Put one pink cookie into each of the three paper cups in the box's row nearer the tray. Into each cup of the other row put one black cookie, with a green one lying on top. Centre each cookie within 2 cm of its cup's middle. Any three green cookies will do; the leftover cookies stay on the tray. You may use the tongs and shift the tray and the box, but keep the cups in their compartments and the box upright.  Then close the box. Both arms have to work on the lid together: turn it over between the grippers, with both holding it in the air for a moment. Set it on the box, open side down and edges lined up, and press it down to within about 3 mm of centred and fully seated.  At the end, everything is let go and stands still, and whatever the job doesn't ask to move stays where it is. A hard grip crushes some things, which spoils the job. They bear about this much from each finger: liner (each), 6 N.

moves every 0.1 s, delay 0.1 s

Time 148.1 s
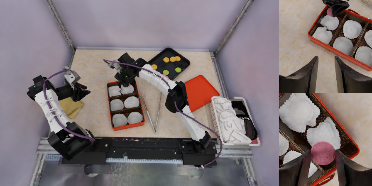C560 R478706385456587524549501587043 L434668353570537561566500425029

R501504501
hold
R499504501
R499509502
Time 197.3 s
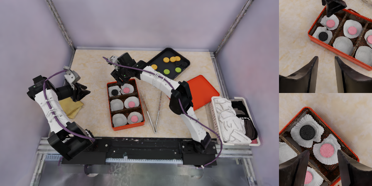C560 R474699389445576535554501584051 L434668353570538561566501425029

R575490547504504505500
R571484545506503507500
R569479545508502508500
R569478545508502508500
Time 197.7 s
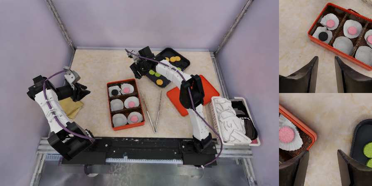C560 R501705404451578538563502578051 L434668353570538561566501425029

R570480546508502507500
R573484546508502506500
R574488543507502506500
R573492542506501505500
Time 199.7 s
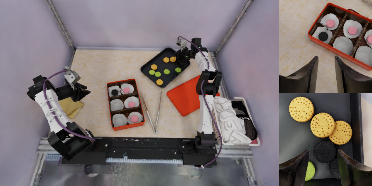C560 R574720447455572553576500565051 L434668353570538561566501425029

R500498499500498502500
R501499498
R502500499
R502501499
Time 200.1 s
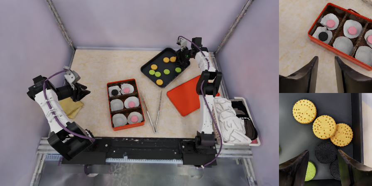C560 R573719447452571552575501566051 L434668353570538561566501425029

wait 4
R500504500
R501508501
R501511501
R501514501
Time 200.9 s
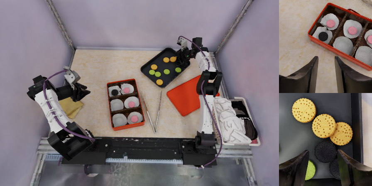C560 R574719447452571552575502566051 L434668353570538561566501425029

R501515502
R502515502
R502516502
R502517501
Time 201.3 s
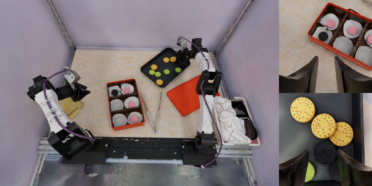C560 R574721447452571552575502566051 L434668353570538561566501425029

R502516501
R502514501
R501512501
R501510501
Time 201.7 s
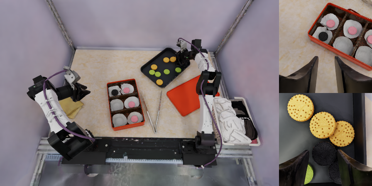C560 R574723447452571552575502566051 L434668353570538561566501425029

R501509500
R501509500
R501509500
R501506500
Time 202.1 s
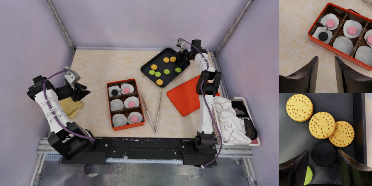C560 R574724448452571552575502566051 L434668353570538561566501425029

R501503501
hold
hold
hold
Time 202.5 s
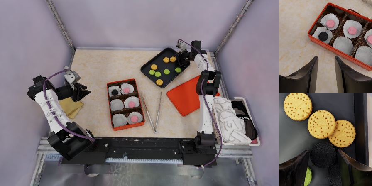C560 R575726448452571552575502566051 L434668353570538561566501425029

hold
hold
R500499499500500500484
R500499500500500500484
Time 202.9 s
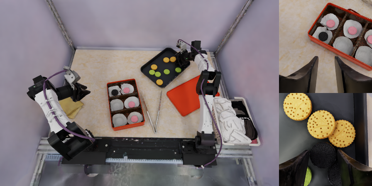C560 R575726448452571552575501566049 L434668353570538561566501425029

R500499500500500500488
R500499500500500500490
R500498500500500500490
R500498500500500500490
R500498500
R500499500
R500493499
R500487499501500501490
R499470498503499502490
R497453497504499503490
R488434489505497504490
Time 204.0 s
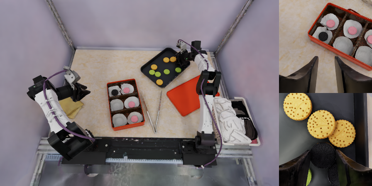C560 R575726447452571552575502566045 L434668353570538561566501425029

R479415481506494504490
R462407469506489504490
R449409460506486503490
R431431447504481502490
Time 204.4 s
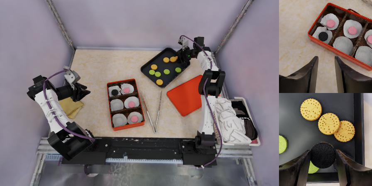C560 R571708442448568552572502570045 L434668353570538561566501425029

R420455438502478501490
R417475434500477500490
R421482436501477500490
R424481440504478501490
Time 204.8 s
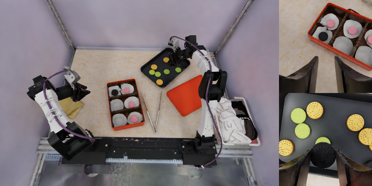C560 R550702425439569539557504582045 L434668353570538561566501425029

R426478443506478501490
R426475444507478502490
R425474444508478503490
R425476443507478503490
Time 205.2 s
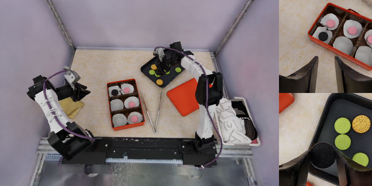C560 R528703406433571523538506592045 L434668353570538561566501425029

R426479441506479503490
R427479442505479503490
R428481440505480502490
R430482440504480502490
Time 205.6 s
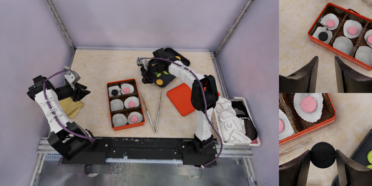C560 R505703388430571508516505599045 L434668353570538561566501425029

R430483440504480502490
R432489443504481502490
R432496447504482501490
R438510453502484500490
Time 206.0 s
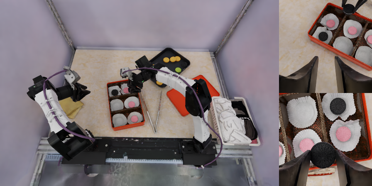C560 R484700369428569493493503600045 L434668353570538561566501425029

R444522457501486498490
R461520469501491498490
R472511481503494499490
R481499493504497501490
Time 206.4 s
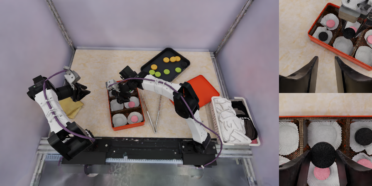C560 R468709353433571479477506597045 L434668353570538561566500425029

R484492500505499503490
R487491501504499503490
R489494500503499502490
R490494499503499501490
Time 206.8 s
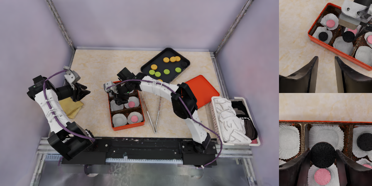C560 R466709354432571480476504597045 L434668353570538561566500425029

R490494499503499501490
R491494499503499501490
R492494498503499501490
R493495498
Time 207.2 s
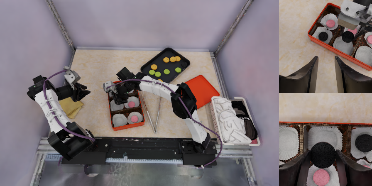C560 R465708354431570481476503597045 L434668353570538561566500425029

R496498498
hold
hold
R501501502
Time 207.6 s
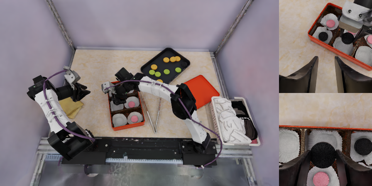C560 R464707353431570481475501597045 L434668353570538561566500425029

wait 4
R500505501
R499511501
R498522501
R497530501
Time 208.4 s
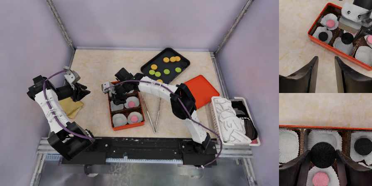C560 R463708354431570482475501597045 L434668353570538561566500425029

R498534500500500499490
R500532498
R500527498
R500522498
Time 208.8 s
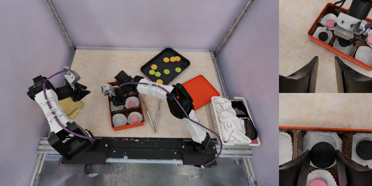C560 R462716354432571482475501597045 L434668353570538561566500425029

R500519497
R501518497499500499490
R502519496
R502519495
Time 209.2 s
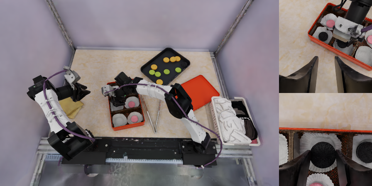C560 R461718355431570482475500597045 L434668353570538561566500425029

R502517495
R502516495
R503516495
R503515494
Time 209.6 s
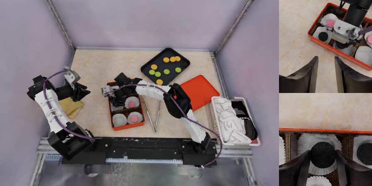C560 R461720355431570482475500597045 L434668353570538561566500425029

R504514494
R504513494
R504512494
R504512494499500497490
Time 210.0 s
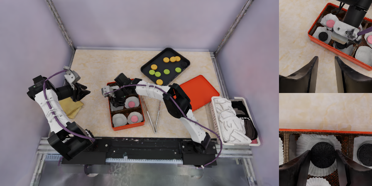C560 R461721355431570483475500597045 L434668353570538561566500425029

R504510494
R502506496
R501502496
hold
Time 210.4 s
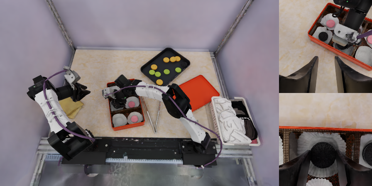C560 R462724354433572482475501597045 L434668353570538561566500425029

hold
hold
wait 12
R500499501500500500514
R500499501500500500506
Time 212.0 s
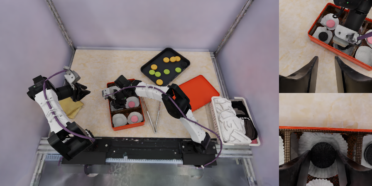C560 R462724354433572482475501597046 L434668353570538561566500425029

R500498501500500501505
hold
hold
hold
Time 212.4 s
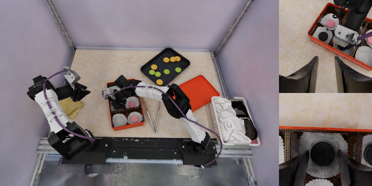C560 R462724354433572482475501597051 L434668353570538561566500425029

hold
R500497500
R500495500
R502482501
R503469501
R508447504500501500500
R511424507
R520414520502506503500
R532416528502510503500
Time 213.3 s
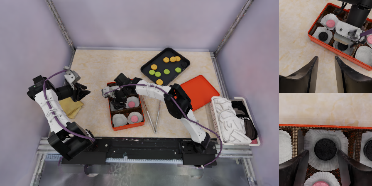C560 R463716353434573481475503597051 L434668353570538561566500425029

R554440541501516500500
R567463551499522498500
R576486555498525496500
R580500554497526494500
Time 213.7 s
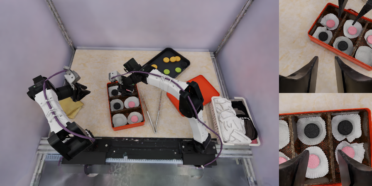C560 R476697366429570493490499599051 L434668353570538561566500425029

R578504554498526495500
R574502555500525497500
R573499556501525499500
R572497558502525500500
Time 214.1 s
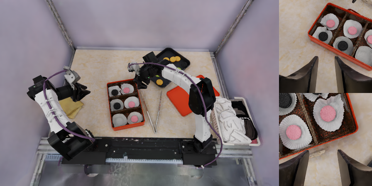C560 R501701382434575507516504599051 L434668353570538561566500425029

R572496559503526500500
R572497557503526499500
R573498556502525498500
R573500556501525498500
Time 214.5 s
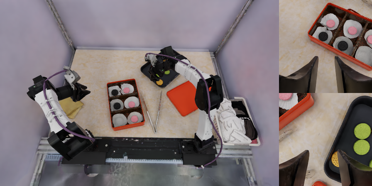C560 R524703399439575524541504591051 L434668353570538561566500425029

R573502559501525498500
R573506562501526498500
R574513560499526497500
R574516558497526497500
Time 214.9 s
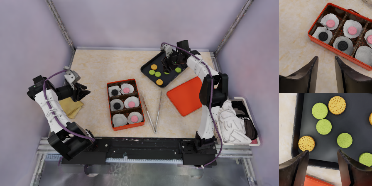C560 R549703418449575542565502576051 L434668353570538561566500425029

R574516557497525497500
R574516554497525497500
R570527546496521498500
R566537540495518498500
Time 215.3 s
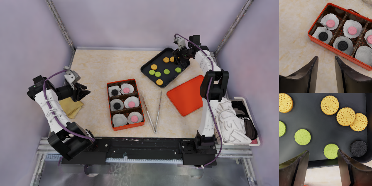C560 R571705437461574555581499558051 L434668353570538561566500425029

R550541528494512499500
R537541518494507499500
R522530507495504499500
R513518504497502499500
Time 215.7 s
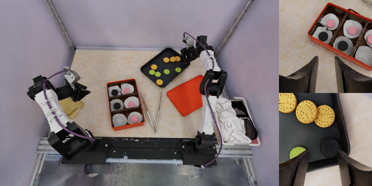C560 R585716445467576556587501550051 L434668353570538561566500425029

R507509503
R507505504
R506507502
R506509500
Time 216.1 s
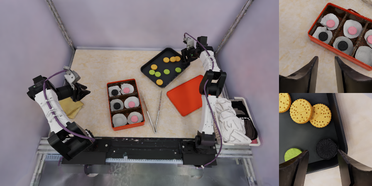C560 R586717446467576556587501549051 L434668353570538561566500425029

R505510499497500499500
R505510499497500499500
R505510499
R504509498
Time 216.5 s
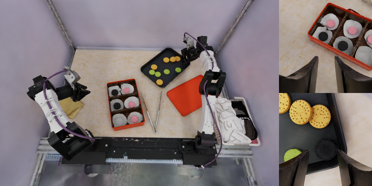C560 R586717446467576556587501549051 L434668353570538561566500425029

R504506498
R504501500
R504498501
R503497501
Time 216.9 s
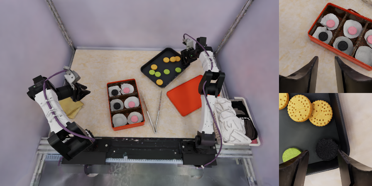C560 R586720445467578554587502550051 L434668353570538561566500425029

R502498501
R501498501
R500498501
R500498501
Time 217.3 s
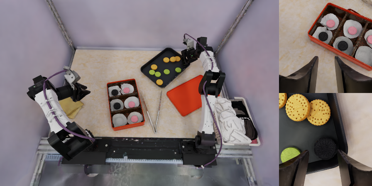C560 R587720445468578554587502550051 L434668353570538561566500425029

R499498501
R500498501
R499498501
R499498501
R499498501
R499498501
R499498501
R499498501
R499498501
R499498501
hold
R500501501
R500505502
R500509503
R499512502
R499516501
R499518500
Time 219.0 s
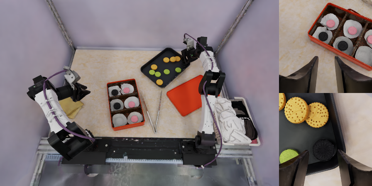C560 R587719447468576556587500549051 L434668353570538561566500425029

R500521499
R499524498497500500500
R499526497496500500500
R499528497496500500500
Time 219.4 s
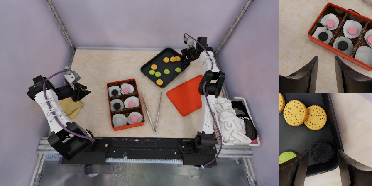C560 R587719448468576557587499549051 L434668353570538561566500425029

R500527496495501501500
R500525495496501501500
R500523495496500501500
R499521495496500501500
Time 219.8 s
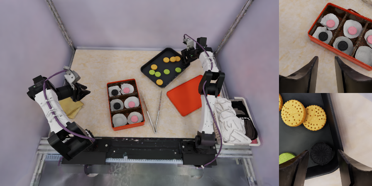C560 R587722448468576557587499549051 L434668353570538561566500425029

R499516496497500500500
R498515496497500500500
R499514496497500500500
R500511497
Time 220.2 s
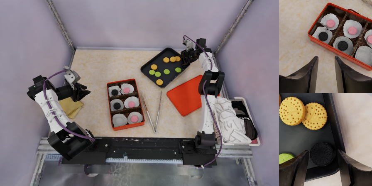C560 R587724447468577556587500549051 L434668353570538561566500425029

R500506498
hold
R500498500
R500498500
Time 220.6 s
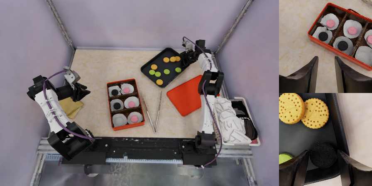C560 R587726447468578555587501549051 L434668353570538561566500425029

R500498500
R500498500
hold
hold
R500498500
R500498500
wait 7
R500498500500500500483
R500498500500500500483
R499497500500500501488
R499497501501500501490
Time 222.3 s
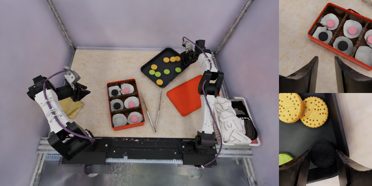C560 R587726447469578554587500549045 L434668353570538561566500425029

R499497501501500501490
R499497501501500501490
R499497501
R499498501
R498492501
R498486501502499502490
R495468501505499503490
R493451501507499504490
R488433495509498505490
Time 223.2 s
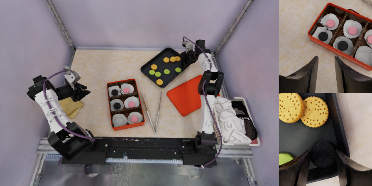C560 R587725446469578554588501548045 L434668353570538561566500425029

R482417490511496506490
R470421474509492505490
R458431463508487504490
R443455448505482503490
